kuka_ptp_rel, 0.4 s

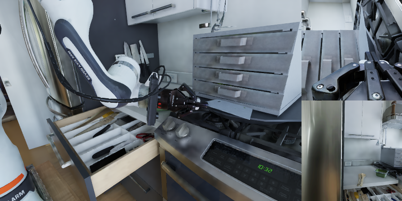R joints -11 1 -1 -146 -125 119 64, 523 -280 140, 50 -86 -14, -8 11 -99, 4. Camera 60 -500 339, 66 67 -33, 69 -72 -7

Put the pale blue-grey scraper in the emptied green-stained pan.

PTP_REL {A1 0.00, A2 -0.09, A3 0.01, A4 -0.09, A5 0.01, A6 -0.01, A7 0.00}
GRIP(0.3)
